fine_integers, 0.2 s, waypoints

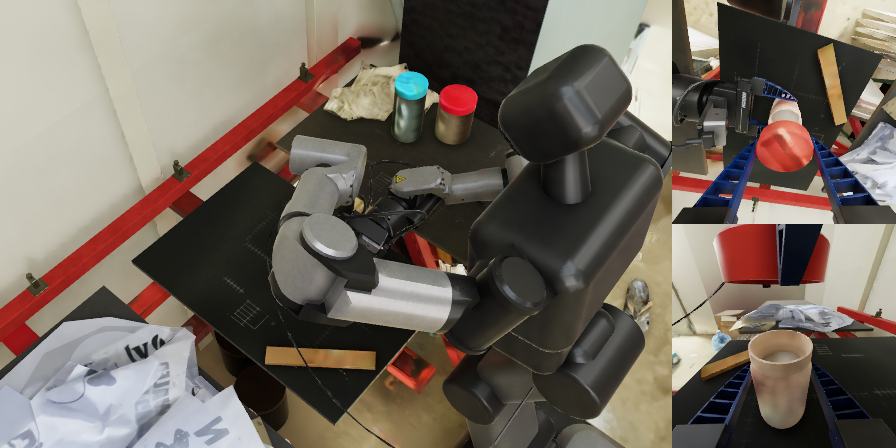R 345 178 61, 0 100 -9, 100 0 0, 75. L 344 172 176, 0 0 -100, -27 96 0, 73. Camera -157 756 1295, 38 -46 -80, -77 -64 0
34517,17778,6124,-12818,-12733,-11611,7456,34423,17210,17608,-4301,31115,45,7335

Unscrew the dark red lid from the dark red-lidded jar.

34474,17787,6090,-12890,-12724,-11718,10182,34423,17210,17608,-4330,31076,20,3305
